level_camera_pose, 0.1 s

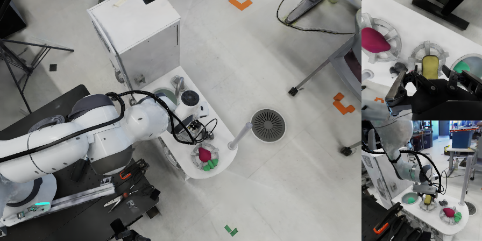R 29 1323 408, -3 100 0, -83 -2 55, 79. Camera 1366, 0 95 31, 100 0 0
R507831352497600500417498555079

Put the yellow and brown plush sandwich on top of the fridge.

R508831353500600500417500555039
